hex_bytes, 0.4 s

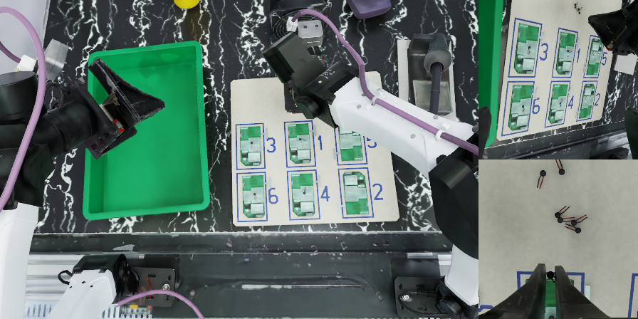R 58 778 372, -3 81 58, 100 1 4, 5. L -207 593 263, 44 61 66, 71 -68 16, 87. Camera 850, -8 95 30, 100 8 0

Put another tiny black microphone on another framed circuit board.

66690E6AA8047FF808FCE800800800800800800015
